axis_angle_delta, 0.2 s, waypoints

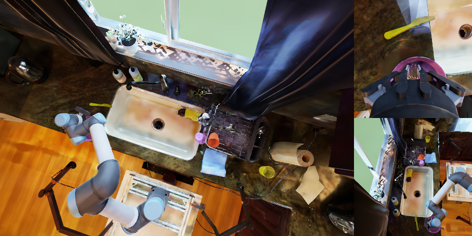R 373 632 36, 14 -2 -99, -16 -99 0, 23. Camera 396 -20 1271, 15 5 -99, 30 -95 0

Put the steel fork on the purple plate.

position: -0.1 -0.1 -0.4; rotation: -0.96 0.26 0.15 0.2; gripper: 0.0
